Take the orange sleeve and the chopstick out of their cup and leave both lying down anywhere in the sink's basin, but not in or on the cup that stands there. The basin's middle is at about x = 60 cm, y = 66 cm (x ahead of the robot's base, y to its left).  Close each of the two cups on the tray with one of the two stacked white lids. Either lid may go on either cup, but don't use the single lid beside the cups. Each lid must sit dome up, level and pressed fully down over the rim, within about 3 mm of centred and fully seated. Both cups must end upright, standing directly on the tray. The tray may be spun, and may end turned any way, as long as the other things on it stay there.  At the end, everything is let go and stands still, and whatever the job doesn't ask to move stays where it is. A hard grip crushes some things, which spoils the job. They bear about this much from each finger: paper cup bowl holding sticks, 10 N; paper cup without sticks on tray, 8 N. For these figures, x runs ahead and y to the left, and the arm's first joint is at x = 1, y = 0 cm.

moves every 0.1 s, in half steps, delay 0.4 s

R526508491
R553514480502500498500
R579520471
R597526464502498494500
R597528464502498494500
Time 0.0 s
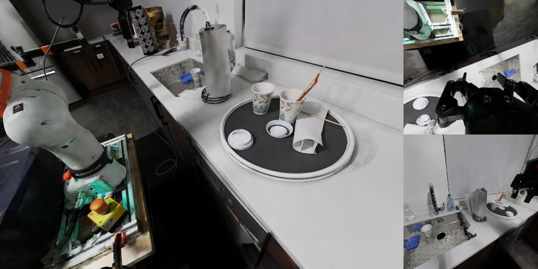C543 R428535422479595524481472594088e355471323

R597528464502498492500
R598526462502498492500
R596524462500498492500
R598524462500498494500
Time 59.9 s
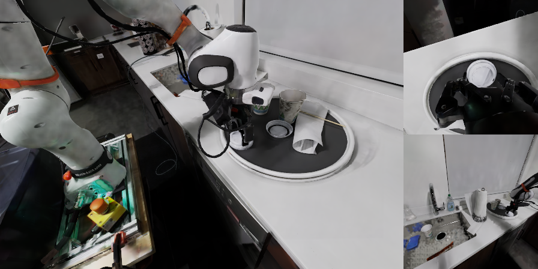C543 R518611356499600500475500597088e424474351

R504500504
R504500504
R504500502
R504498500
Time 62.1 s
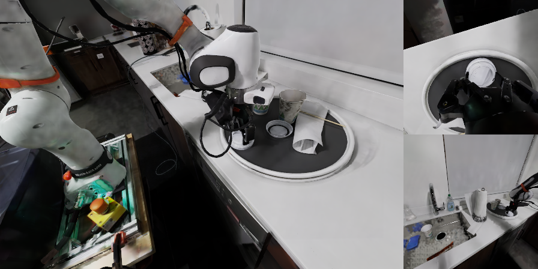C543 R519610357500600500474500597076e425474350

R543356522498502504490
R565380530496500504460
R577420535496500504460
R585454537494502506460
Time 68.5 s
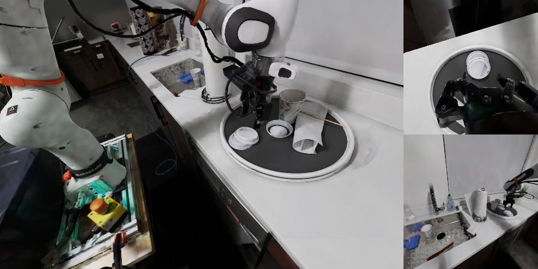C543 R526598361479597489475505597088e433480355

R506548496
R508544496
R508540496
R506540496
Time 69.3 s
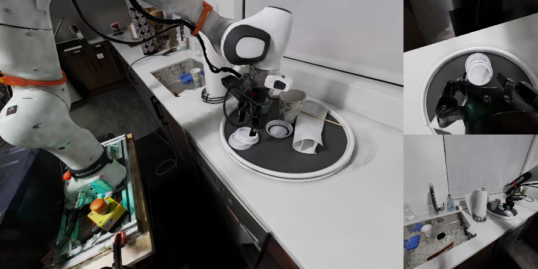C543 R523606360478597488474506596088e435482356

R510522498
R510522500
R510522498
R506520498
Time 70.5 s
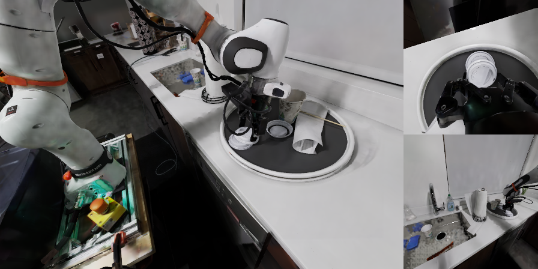C543 R524611359480597487474507596088e436484357

hold
hold
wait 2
R500496500500500500460
R500496500500500500460
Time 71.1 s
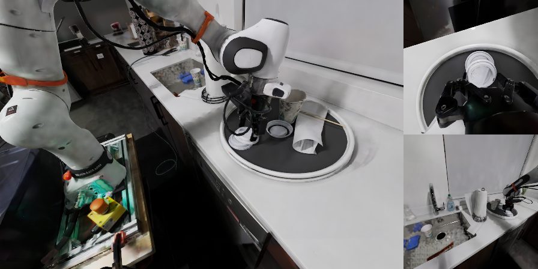C543 R524611360480597488474506596088e436484357

R500498500500500502460
R498498500500500502460
R498500500500500502460
R498500500500500502460
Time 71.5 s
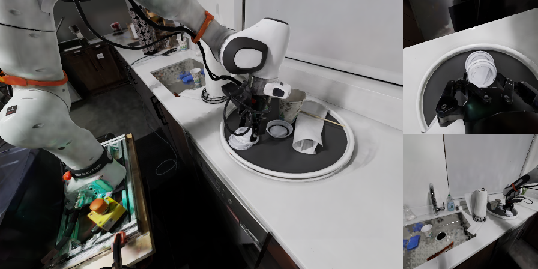C543 R524611359480597488474506596081e436483357

hold
hold
hold
hold
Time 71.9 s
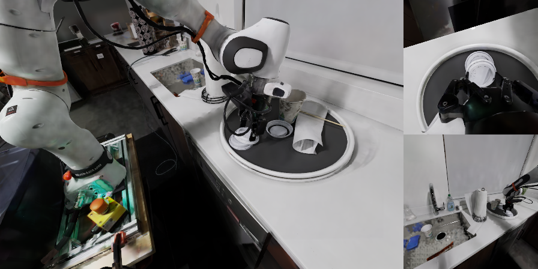C543 R524611359480597488474506596075e436483357

hold
hold
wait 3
R504492500
R506482502
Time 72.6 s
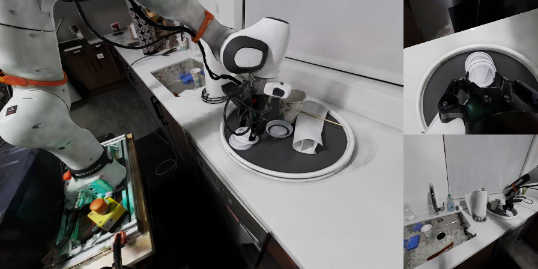C543 R524611359479597488474506596075e436483357

R506452502502500494490
R506426502504500490490
R510390506509500482490
R512364508511500478490
R519350515513500474490
R521350517515500473490
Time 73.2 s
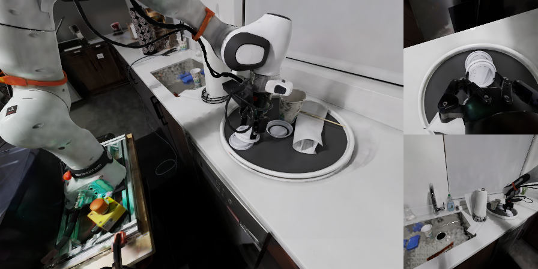C543 R525609360479597488474506596075e436483357

R533384523513500478490
R545418528509498484490
R557448534506498490490
R575474539502496496490
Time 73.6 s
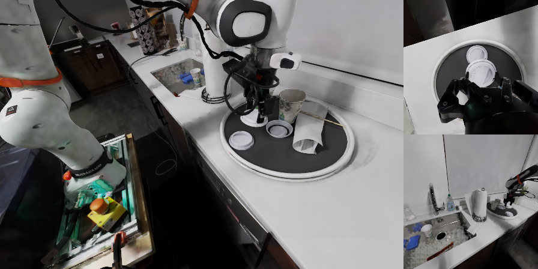C543 R531590362491599495475503597075e428477352

R588492543
R594504544
R602516544498496500490
R606522544
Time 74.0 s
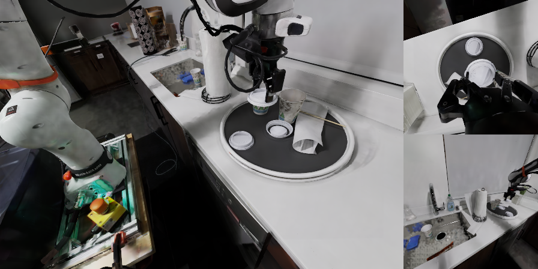C543 R537574365500600500475500597075e424474350

R602524542
R577520529
R571520527498498502490
R563516524
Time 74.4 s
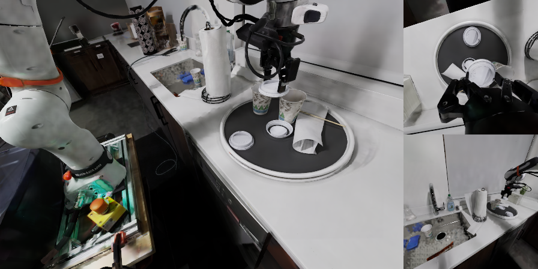C543 R548572371501600501473499596075e431479354

R561512524
R555512522500498500490
R549514520
R537514515
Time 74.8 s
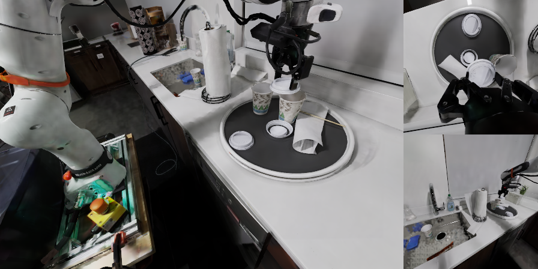C543 R558574375500600500472500596075e440487357

R534514513
R530512513
R530512513
R529512515
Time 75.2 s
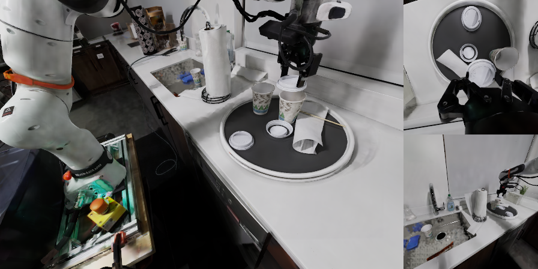C543 R564574378500600500471500596075e446493358

R529512515500498500490
R526514513
R520514509
R516512507
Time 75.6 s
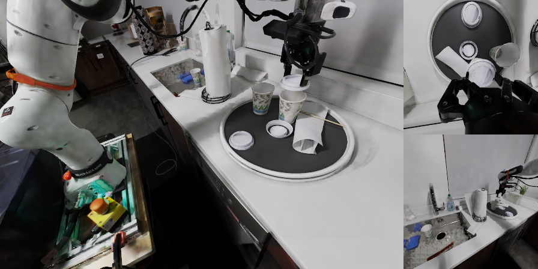C543 R567574379500600500471500596075e449497359

R512512504
R510510506
R508510506
R508510504
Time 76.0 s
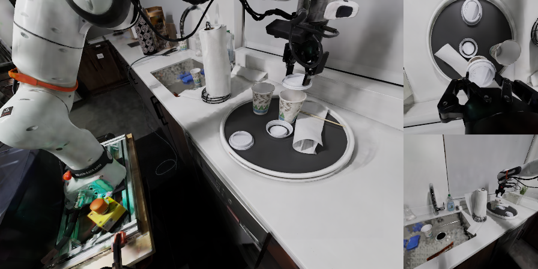C543 R569575380499600500470500595075e451500359

R506508502
R504504500
hold
hold
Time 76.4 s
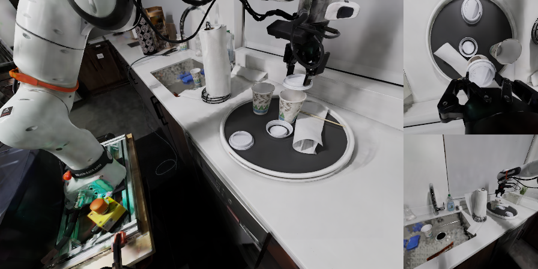C543 R570575380499600500470500595075e452501359

R498496500
hold
hold
hold
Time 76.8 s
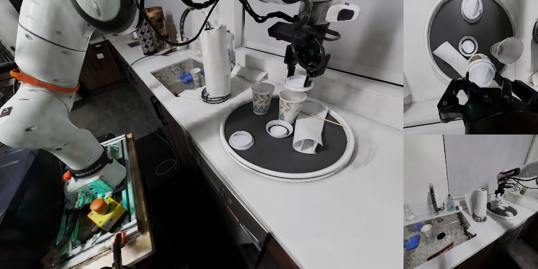C543 R570576381500600500470500595075e453502359

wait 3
R492512498
R488522496
R486524495
R486528495
R488524496
R490522498
R490518498
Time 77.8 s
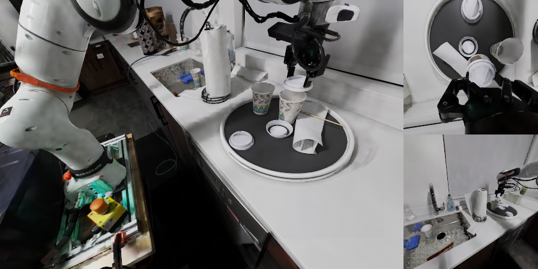C543 R570577380499600500470500595075e453502359

R490514500
R492514500
R492510502
R492508502
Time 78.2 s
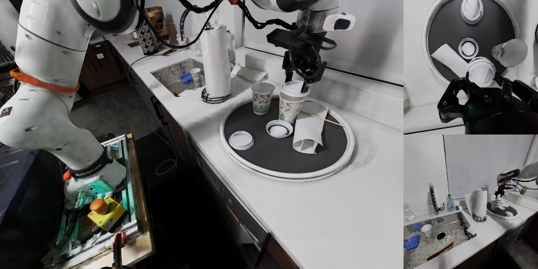C543 R569581379497600500470500595075e453502359

R494504502
R494500502
R494498500500500494490
R494498500500500494490
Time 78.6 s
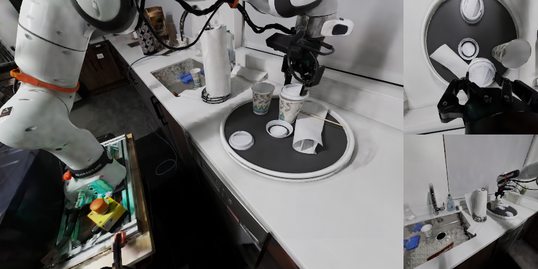C543 R568583379497600500470499596075e452502359

R494498502
R490500500
R488504498
R490510494
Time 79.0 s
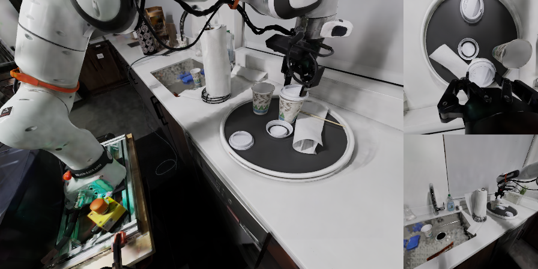C543 R569584379498600500471499596075e452502359

R494510492
R498508492
R502504494
R504500496
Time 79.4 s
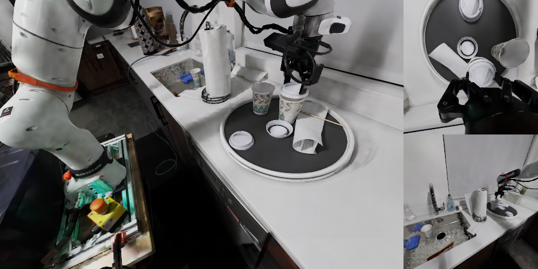C543 R568583380500600501470499595075e451499359

R504498498
R504498498
R504498500
R504498500
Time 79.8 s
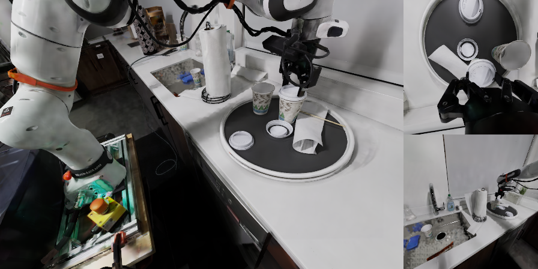C543 R567584380500600501471499596075e450499359

R504498500
R504498500
R504498500
R508502500
R512504500
R510510500
R510514498
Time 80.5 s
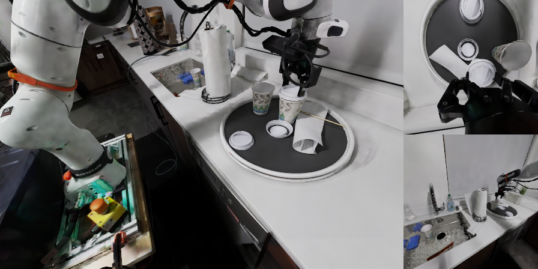C543 R567584379500600500470500596075e450499359

R508518498
R508520498
R508522498
R508524498
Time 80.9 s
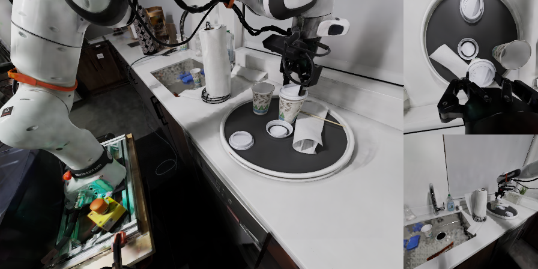C543 R568583380500600500470500596075e450499359

R510524498
R510524500
R510524500
R508522500
R508520500
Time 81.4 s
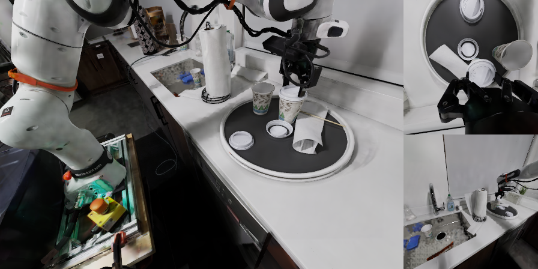C543 R567585379500600500470500596075e450499359

R508518500
R506518500
R506518500
R506516500
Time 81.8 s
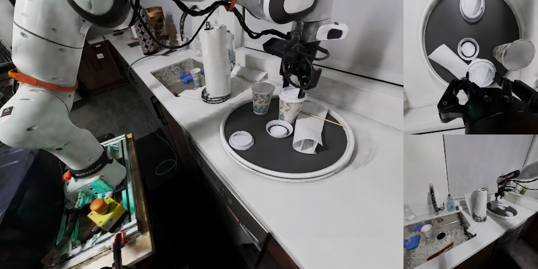C543 R568586379500600500470500596075e451500359

R506512500
R506510500500500500514
R506510500500500500513
R504508500500500500513
R504506500500500500508
R504500500
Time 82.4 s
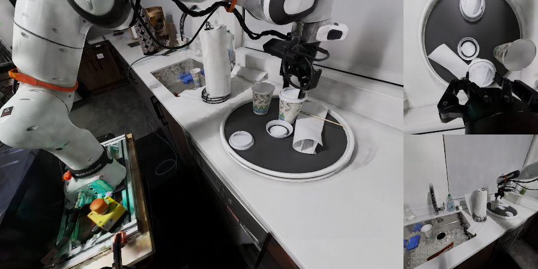C543 R568586379500600500470500596075e451500360

R504498500
hold
hold
hold
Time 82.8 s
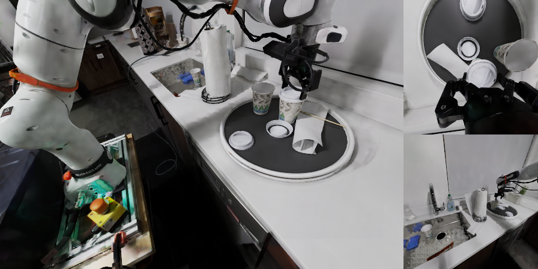C543 R568588379500600499470501596088e451500360

hold
hold
R498490500
R498480502
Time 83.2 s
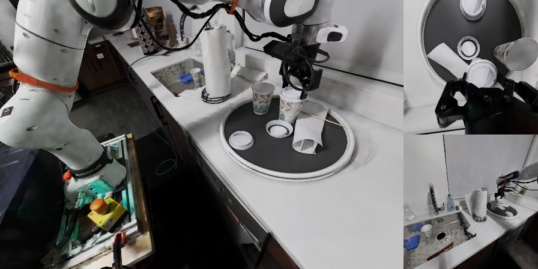C543 R569587379500600499470501595088e451501360

R498460502
R494444502
R492428500
R488418500
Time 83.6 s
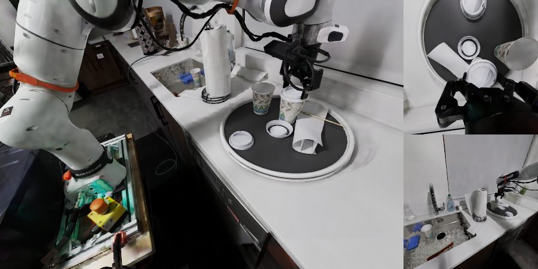C543 R569587379501600499470501596088e451501360

R484434497
R482454497
R480474497
R480484497
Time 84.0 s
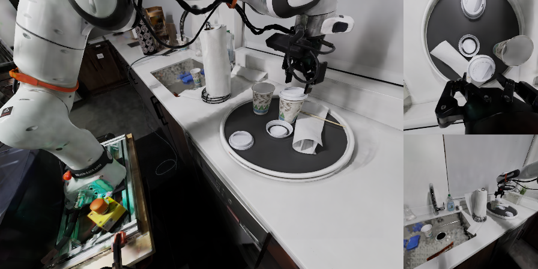C543 R571581380502600500470501595088e451501359

R480488497
R480488497
R482486499
R486486499
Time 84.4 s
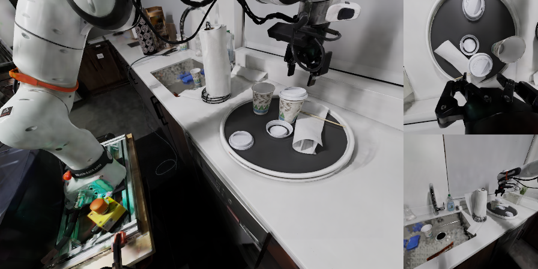C543 R571576380502600500470501595088e451500359

R490490502
R492496502
R494504502
R496506502
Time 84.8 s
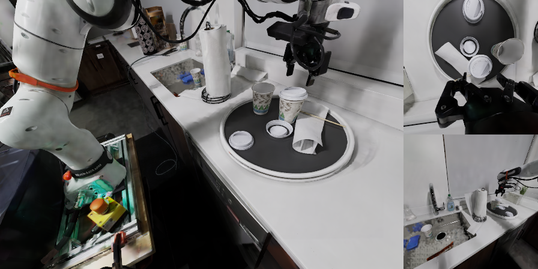C543 R570575379501600499470501595088e451500359

R496506500
R498504500
hold
hold
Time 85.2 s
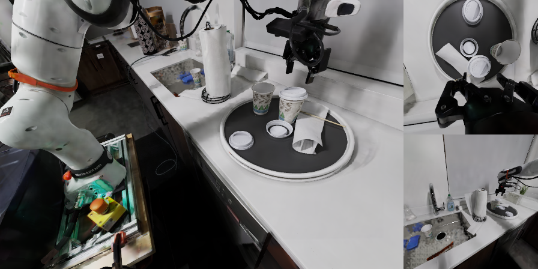C543 R569574379500600500470501596088e451499359

hold
R504498500
R504500500
R504502500
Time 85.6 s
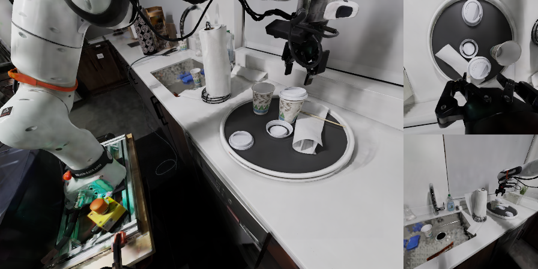C543 R568575379499600499470500596088e450499359

R506502502
R504502502
R504502502
hold
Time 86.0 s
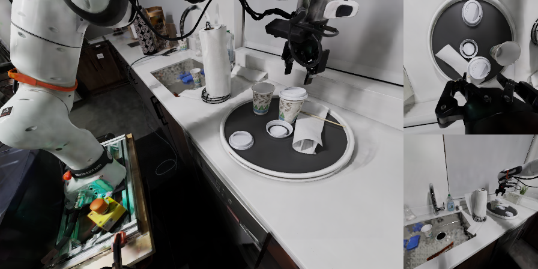C543 R568574379499600500471500596088e450499358

hold
hold
R502502500500508500500
R502506500500514500500
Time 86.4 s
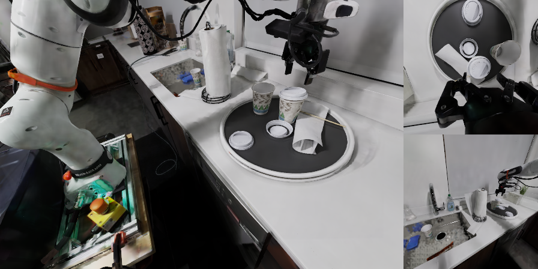C543 R568574379500600500470500596088e450499358

R502508500500522500492
R502510500500524500492
R502510500500526500489
R502510500500526500500
R502510500500526500491
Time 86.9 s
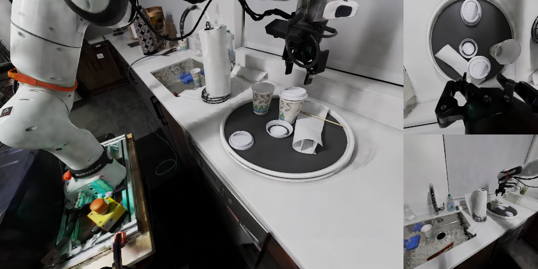C543 R568574380500600500474500597087e450499359

R502510502500528500495
R504510502502528500492
R504512502502528500500
R504512502502528500492
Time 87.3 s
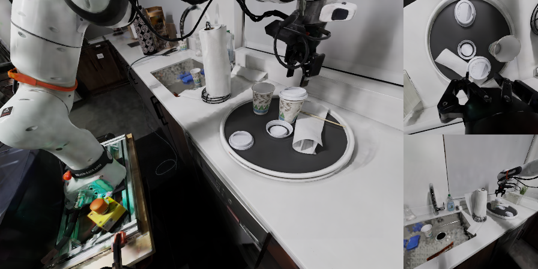C543 R568575380500600499486501599075e450499359

R504512504502528500500
R504512506504526500493
R506512508504526500500
R506516508504518500500
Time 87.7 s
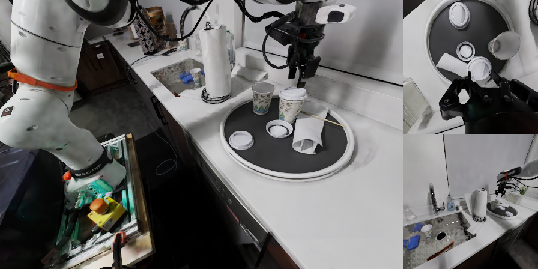C543 R568576379500600499499501600066e450499359

R506520508504512500500
R506524508504506500500
R506526506506504500500
R506524504506504500500
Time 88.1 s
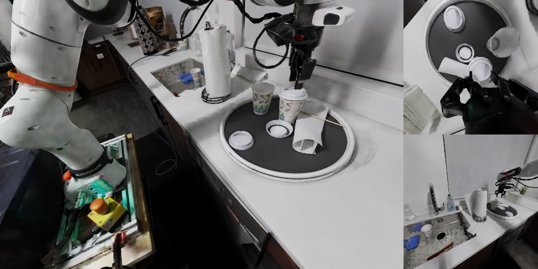C543 R568577379500600498511502599059e450498360

R506522502506504500500
R506520502
R506518500
R506518502
